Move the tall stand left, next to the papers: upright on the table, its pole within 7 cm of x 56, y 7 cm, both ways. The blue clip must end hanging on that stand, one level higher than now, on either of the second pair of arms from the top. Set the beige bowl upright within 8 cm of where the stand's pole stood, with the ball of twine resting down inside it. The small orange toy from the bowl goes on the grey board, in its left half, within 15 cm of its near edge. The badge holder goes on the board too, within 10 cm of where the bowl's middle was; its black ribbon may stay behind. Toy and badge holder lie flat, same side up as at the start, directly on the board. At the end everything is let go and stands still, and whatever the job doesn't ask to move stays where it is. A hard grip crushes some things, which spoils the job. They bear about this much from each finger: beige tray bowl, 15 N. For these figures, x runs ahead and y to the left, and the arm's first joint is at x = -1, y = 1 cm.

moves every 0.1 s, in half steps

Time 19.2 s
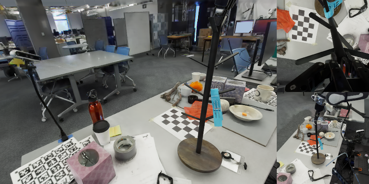C527 R557506351478596515436498423020e651448251

R475468461508458514490
R478472466508464514490
R483484473509472513490
R488494477509478513490
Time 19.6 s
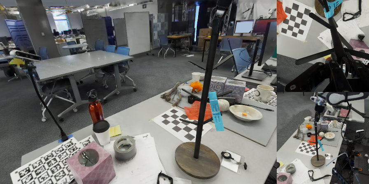C527 R554507347475596511451497413020e651447251

R493498483509486513490
R495500489509492513490
R497498492509496513490
R495496493508498514490
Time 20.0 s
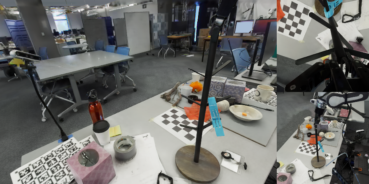C527 R553511346474596510454497411020e651447251

R497502492507498513490
R498508494507498513490
R498508494505498511490
R498508494507498510490
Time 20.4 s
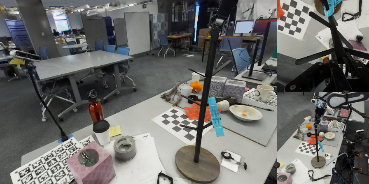C527 R553511346473596511454497411020e652447250

R498508494506498508490
R499508496506498508490
R499508496504498509490
R499508496504498509490
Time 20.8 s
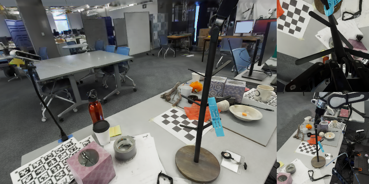C527 R553511346472595512454498411020e653447249

R500508497505498507490
R500508497503500505490
R502508499
R502508499
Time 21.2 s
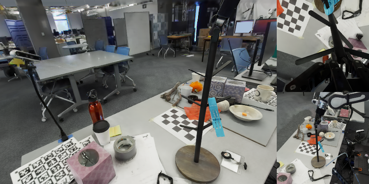C527 R553511346470595513455498411020e653447248

R500506500
R500506500
R500506500
R500500500
R501494502502500503490
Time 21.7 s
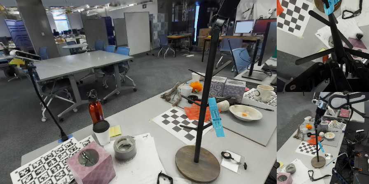C527 R553511345470594513455498411020e654447248

R501494502
R498494501505500504490
R498494501506500505490
R498494501508500504490
R501496502507500503490
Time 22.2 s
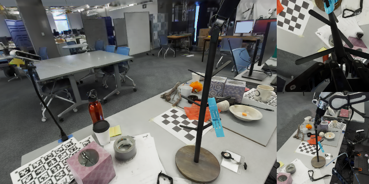C527 R552511345469594514455499411020e654446247

R501496502507500503490
R502498503507500503490
R502498506507500503490
R503504505
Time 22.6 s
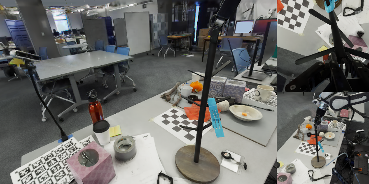C527 R552511345468593516455500411020e655446246

R503508505
R503508505
R505508504
R505508504
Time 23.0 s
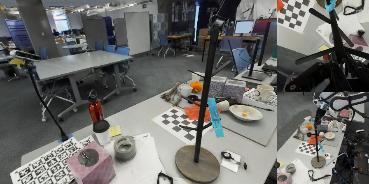C527 R552511345467593517455500411020e655446246

R506508505
R505508507
R505508507
R505508507
R505508507
R509508499
R511508492
R515508487
R517508483
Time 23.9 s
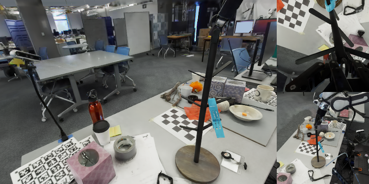C527 R552512344467593518455501411020e656446245

R517508483
R517506483
R512506486499500498522
R510506490499500498522
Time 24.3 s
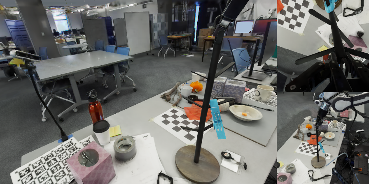C527 R554512342467593517455501411024e657446243

R507504495499500498522
R503498498499500498514
R504496499500500500505
R504496499
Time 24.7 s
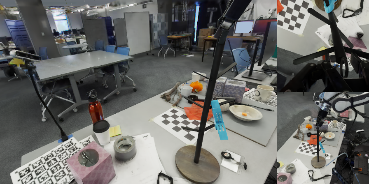C527 R554513342467593517455501411042e657446243

R504496499
R504496499
R504496499
R504496499
R504498499
hold
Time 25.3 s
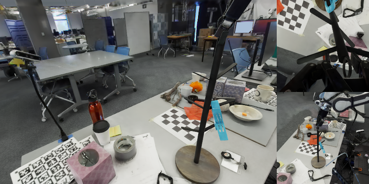C527 R554513342467593517455501411042e658446243

hold
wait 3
R526488489
R553478477
R594484460497498510507
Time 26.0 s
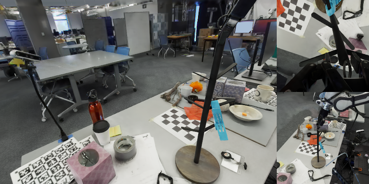C527 R558512341468593517455500411043e660446240

R626492442494498519507
R639528440490496531519
R640560442491496539512
R593606468491496543511
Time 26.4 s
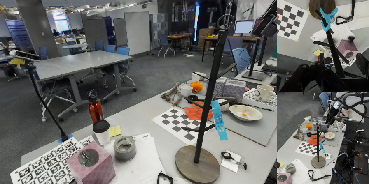C527 R577516334455589510458489410061e672446230

R547640493493496542500
R497660517494496539500
R467666536494496533500
R456650549496498525500
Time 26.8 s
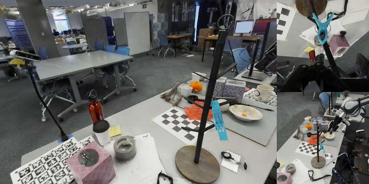C527 R581535332438578504464476410062e678447232

R457636557497500520500
R465600554500502510500
R471568553502502506500
R477532546
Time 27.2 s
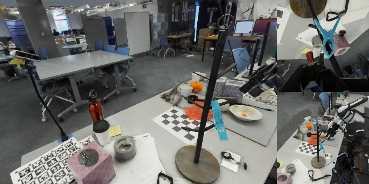C527 R577553336431572500467469411062e668446245

R481510538
R485500530
R487496527
R491500521
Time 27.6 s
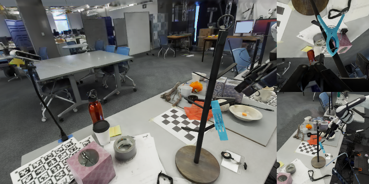C527 R575553339430571501467470410062e665446247

R496504515
R499508508
R500506503
hold
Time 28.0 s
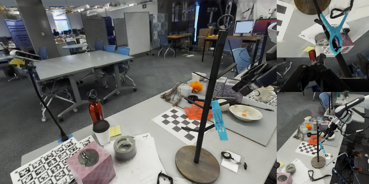C527 R575554340431572502467471410062e664446248

hold
hold
hold
hold
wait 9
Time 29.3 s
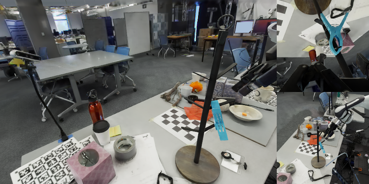C527 R575554341430572503466471410062e664446248

hold
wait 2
R503502498
R483524497500498500500
R462544495502496499500
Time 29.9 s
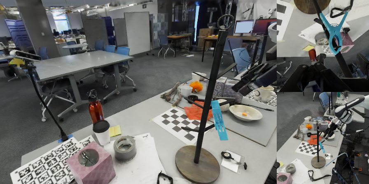C527 R574554340430571503467470411062e663446249

R445564495503492498500
R434582501504492495500
R437580508503492493500
R444570518503494493500
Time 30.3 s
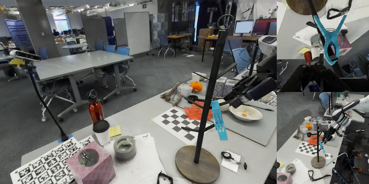C527 R567563337429571500469470410062e656447252

R455554523504496495500
R460542524504498495500
R471528521
R478518518
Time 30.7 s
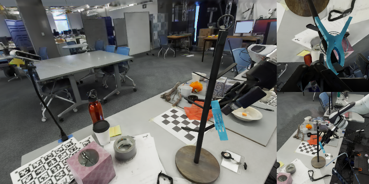C527 R563568338430572500470470409062e649449255

R484512516
R486510515
R488510514
R488510514
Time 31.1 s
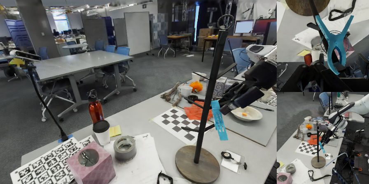C527 R562568338430572500470471409062e648449256

R491510511
R493508507
R496506505
hold
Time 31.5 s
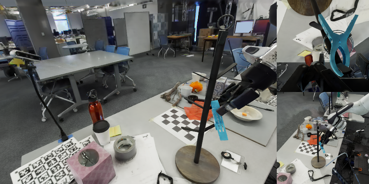C527 R561569340431573501470472409062e646450257

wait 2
R502496499
R502496499
R502496499
R502496499
R502496499
R502496499
R502496499
R502496499
R502496499
R502496499
R503498498
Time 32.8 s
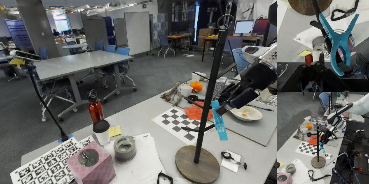C527 R561569340431573501470472409062e646450257

hold
R503500498
R503502498
R503502498
R503502498500500500460
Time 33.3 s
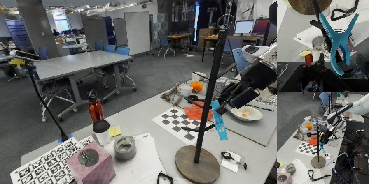C527 R561569340431573501470472409061e646450257

R503502498500500500460
R503500498500500500460
R502500499500500500460
R502498499501500502460
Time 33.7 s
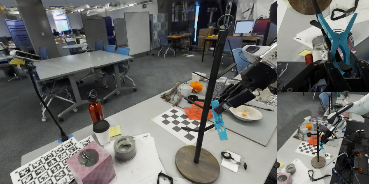C527 R561569340431572501470472409034e646450257

R500504497500500500466
R500504497500498500467
R500504497500498500467
R500504497
R500504497
R500504497
R500504497
R503496498492496499490
R505490497484492499490
